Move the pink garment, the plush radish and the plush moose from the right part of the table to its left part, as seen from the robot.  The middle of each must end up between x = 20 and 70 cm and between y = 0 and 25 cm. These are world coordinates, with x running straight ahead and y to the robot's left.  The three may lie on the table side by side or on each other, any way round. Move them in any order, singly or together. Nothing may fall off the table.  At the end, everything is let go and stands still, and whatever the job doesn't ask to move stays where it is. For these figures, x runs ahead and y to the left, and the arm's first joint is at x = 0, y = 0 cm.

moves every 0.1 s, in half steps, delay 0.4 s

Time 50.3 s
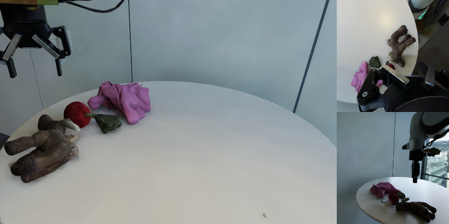C526 R430542371500600500403500475087e406477253

done
